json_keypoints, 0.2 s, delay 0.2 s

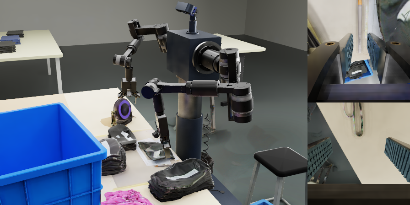R 250 -420 54, -9 -41 -91, 98 -22 0, 76. L 286 356 69, -16 3 -99, -19 -98 0, 21. Camera 851 1742 872, -32 -88 -34, -94 34 0
{"right": {"points": [261.5, -370.2, 162.3, 203.8, -409.1, 53.5, 297.1, -430.3, 53.6]}, "left": {"points": [304.4, 352.3, 187.4, 281.9, 336.2, 68.8, 289.7, 376.5, 69.0]}}

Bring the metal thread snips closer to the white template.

{"right": {"points": [260.6, -371.0, 143.8, 228.0, -415.9, 35.0, 272.6, -425.3, 35.1]}, "left": {"points": [304.4, 352.3, 187.4, 281.8, 335.5, 68.8, 289.9, 377.2, 69.0]}}
